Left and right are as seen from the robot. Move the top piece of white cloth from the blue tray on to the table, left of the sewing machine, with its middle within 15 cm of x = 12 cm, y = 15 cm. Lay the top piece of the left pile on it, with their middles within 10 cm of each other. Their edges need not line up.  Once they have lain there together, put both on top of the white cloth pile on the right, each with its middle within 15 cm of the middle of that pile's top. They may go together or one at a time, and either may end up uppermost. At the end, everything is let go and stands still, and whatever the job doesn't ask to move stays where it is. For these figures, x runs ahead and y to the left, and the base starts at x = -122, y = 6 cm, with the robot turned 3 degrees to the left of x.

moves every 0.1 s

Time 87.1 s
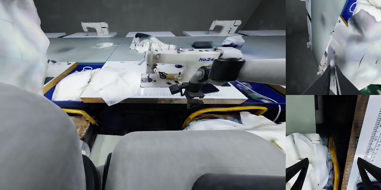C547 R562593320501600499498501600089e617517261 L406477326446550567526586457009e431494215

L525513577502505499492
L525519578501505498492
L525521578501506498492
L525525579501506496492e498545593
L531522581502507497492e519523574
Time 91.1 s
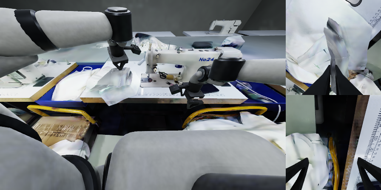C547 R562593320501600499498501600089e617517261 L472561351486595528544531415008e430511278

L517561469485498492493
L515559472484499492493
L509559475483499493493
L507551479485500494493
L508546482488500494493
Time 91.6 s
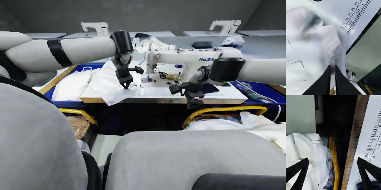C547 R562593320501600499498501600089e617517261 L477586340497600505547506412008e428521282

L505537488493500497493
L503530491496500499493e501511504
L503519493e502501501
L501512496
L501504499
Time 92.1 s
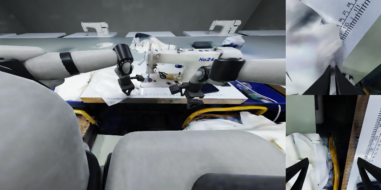C547 R562593320501600499498501600089e617517261 L478596338499600501546502411008e428526284

L500504498
L500503497
L500503497
L500503497
L500503497
L500503497
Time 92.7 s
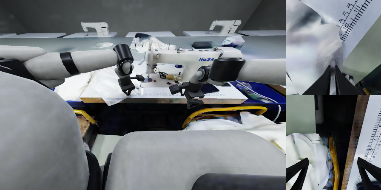C547 R562593320501600499498501600089e617517261 L479596338499600501546502411008e428526284

L500503498
L500503499
L500502499
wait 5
R500501500500500500481 L500501500500500500540
R500501500500500500481 L500501500500500500540
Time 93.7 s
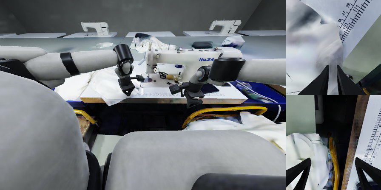C547 R562593320501600499498501600081e617517261 L479596338499600501547501412014e428526284

R500501500500500500490 L500501500500500500540
L500501500500500500535
L500501500500500500521
L500501500500500500510
hold
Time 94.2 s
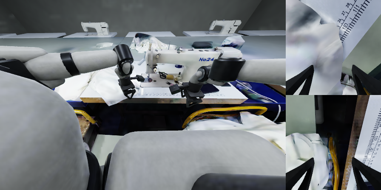C547 R562593320501600499498501600069e617517262 L479597337499600501547501412069e428525284

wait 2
R489496496500497500500 L500491500
R478492492501494500500 L501482499
R462487486500490501500 L497468499
R454483486502489501500 L492461497e504457479
R446480495503488500500 L468463490502505501500e495447452
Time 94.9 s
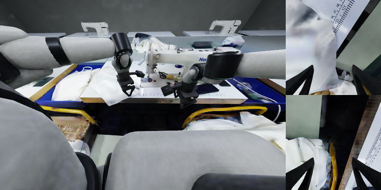C547 R547587315500600500485500599069e612513267 L478587335500600498544498410069e429516278

R441482501502487500500 L448467486503509500500
R437485508500487500500e463495551 L434471481503509501500
R438487513500489500500e456492548 L436474479502509501500
R439488519501490500500 L439476478501509500500
R438491517500490500500 L438476477501509500500
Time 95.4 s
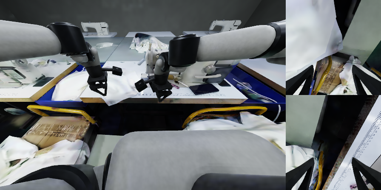C547 R521581319499600501468499595069e596510288 L452576326501600499529499404069e424503248

R439495519500491499500 L438480473502509500500
R439498521501492500500 L437484470502509501500
R442500521500493500500 L443491466501509501500
R446501520500494500500 L448495465501509500500
R455501516500495500500 L458498469500507500500
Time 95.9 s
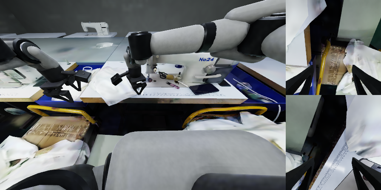C547 R493579330500600500458500591069e571512302 L426570311501600500508500400069e425505221

R461500513500495500500 L464498473500505501500
R473500508500496500500 L477499481501504501500
R481501506 L484500486501503500500
R491501502 L491499493
R497501502 L495499497
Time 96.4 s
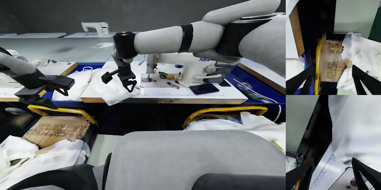C547 R482579335500600500454500589069e560514304 L415569303501600500502500400069e427506213

L498500499
L499500499
L499499499
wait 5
R498511502
R496520504
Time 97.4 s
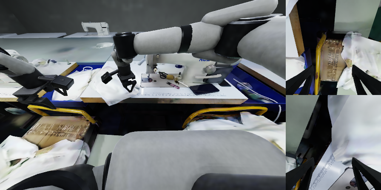C547 R481579335500600500454500589069e560514304 L415569303501600501502501400069e427506212

R495533506
R496543507
R497536504
R498525502
R499517501
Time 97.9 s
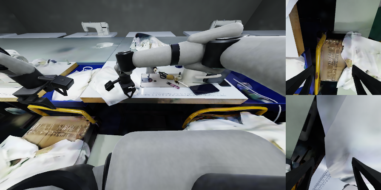C547 R479593337500600500454500589069e557523307 L415569303501600501502501400069e427506212

R500516501
R501515500
R501512501
R501508501
R502506500
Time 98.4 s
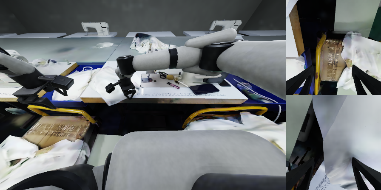C547 R479597337499600500454500589069e556525308 L415569303501600501502501400069e427506212

R502505500
R502505500
R502505500
R502505500
R502505500
R501504500
R501503500
R501503500
R501503500
R501503500
R501502500
R501502500
R501502500
R501502500
hold
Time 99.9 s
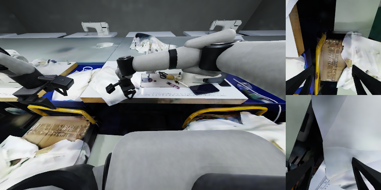C547 R479598338500600501454499589069e556526308 L415569303501600501502501400069e427506212

R501501500499500500460
R501502500499500500460
R500502497499500500460
R500502495498500499463
R500502495498500499474
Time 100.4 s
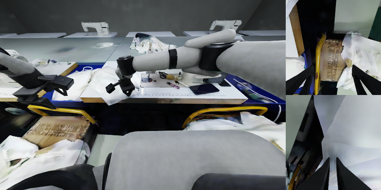C547 R479598338499600501453499589011e556526308 L415569303501600501502501400069e427506212

R501502498499500500489
R501501498499500500491
R500501498499500500491
R500500499500500500491
R500500498
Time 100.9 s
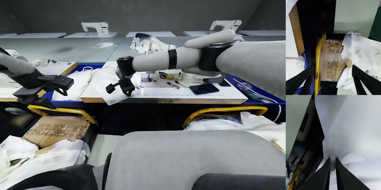C547 R479598338500600501454499589010e556526308 L415569303501600501502501400069e427506212

hold
hold
hold
hold
R500492494
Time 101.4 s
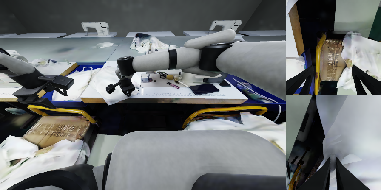C547 R479598337500600500453499588009e556525308 L415569303501600501502501400069e427506212

R501482488
R501469481
R501459480
R499450478
R500449476
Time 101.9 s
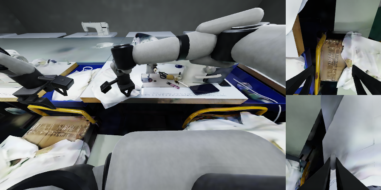C547 R481584325501600498453502588009e560517305 L415569303501600501502501400069e427506212

R500457481
R500466487
R499481495
R498490501
R497495503
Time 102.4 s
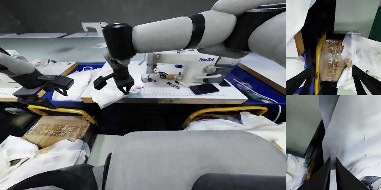C547 R482574319501600499453501588009e561510302 L415569303501600501502501400069e427506212

R497495503
R497495503
R497495503
R497496503
R498497502
hold
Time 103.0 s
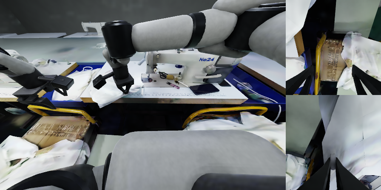C547 R481573319500600500453500588009e561510302 L415569303501600501502501400069e427506212

hold
hold
hold
hold
R508485494
R517469487502499500492
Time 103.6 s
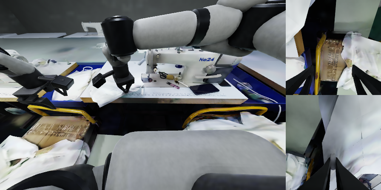C547 R483569318500600501453499588009e564507300 L415569303501600501502501400069e427506212

R526453481503498500492
R532449478503498499492
R539448478504498499492e539461455
R542451479504498500492e543463445
R551459483505498499492
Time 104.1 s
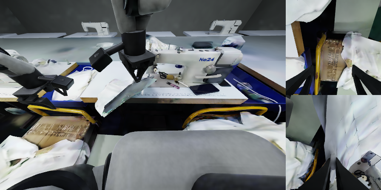C547 R500544307500600507449494586009e581491281 L415569303501600501502501400069e427506212

R558465487506498498492
R567478487504498496492
R569484490505499497492e548503418
R571489491505499497492e540510409
R570488491505499498492
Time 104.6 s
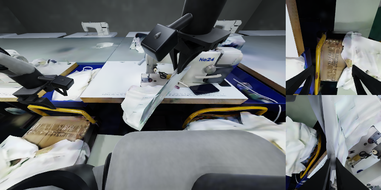C547 R531534301504599516443489581009e604491246 L415569303501600501502501400069e428506212

R570490490504499497492
R571491490504500497492
R571495488503499498492
R571499486502499498492
R571505483498499498492
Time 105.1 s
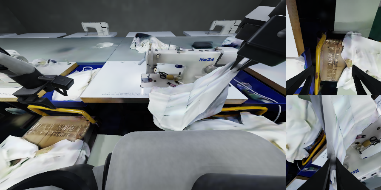C547 R561530296509597523437487577009e607503211 L415569303501600501502501400069e428506212

R570507482497499497492e479514456
R568512480495498497492
R568514479494498497492
R569514479494498497492
R568514479495498497492
